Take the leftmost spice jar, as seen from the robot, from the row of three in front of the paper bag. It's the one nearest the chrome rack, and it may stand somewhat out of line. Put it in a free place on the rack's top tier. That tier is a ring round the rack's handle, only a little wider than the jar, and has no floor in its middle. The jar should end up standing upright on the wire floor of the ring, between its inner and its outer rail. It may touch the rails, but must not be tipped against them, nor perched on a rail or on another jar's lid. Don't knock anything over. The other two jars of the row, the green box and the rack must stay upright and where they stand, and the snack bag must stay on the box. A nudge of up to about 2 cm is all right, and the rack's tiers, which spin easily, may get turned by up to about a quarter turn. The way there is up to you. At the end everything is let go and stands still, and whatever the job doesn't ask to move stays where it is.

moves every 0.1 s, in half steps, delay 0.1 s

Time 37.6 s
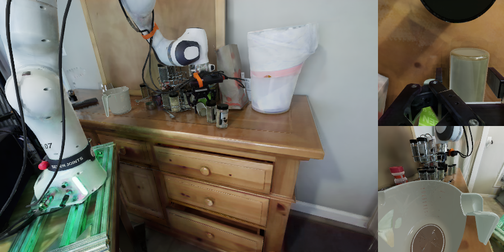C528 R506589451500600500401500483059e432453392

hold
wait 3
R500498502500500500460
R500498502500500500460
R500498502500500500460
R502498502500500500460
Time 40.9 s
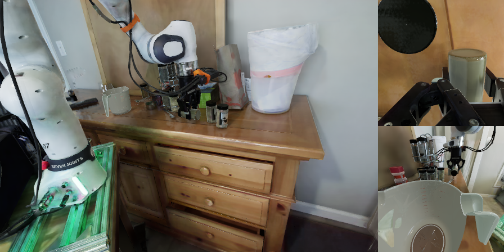C528 R493583426499600497447497415044e416444378

R474530467506472501490
R481542478506484501490
R485532489506492501490
R490522494506496501490
R493512497506498501522
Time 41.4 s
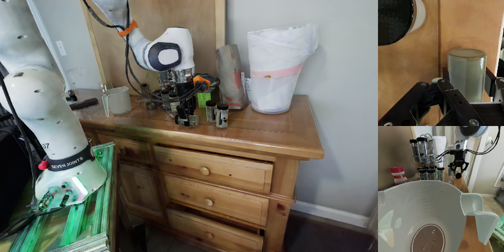C528 R490588421500600498460498408044e416444377

R495506497506500501522
R495502497504500499522
R495502495504500501515
R493502495504500501506
R493502497
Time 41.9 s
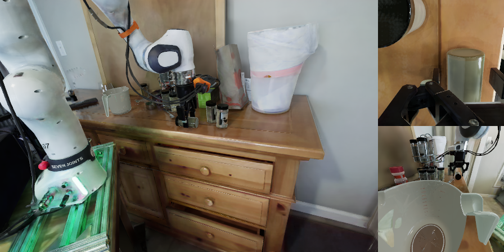C528 R490589421499600499460499408066e416444377

R494500499
R494498501
R497496503
R497496503
R498496502
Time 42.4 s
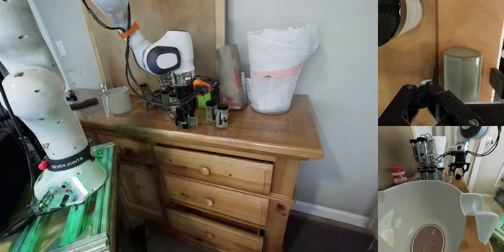C528 R490589421499600500460500408066e416444377

R498496500
R494496501496500491500
R490496502492500481500
R483494506485500471500
R473494508481502461500
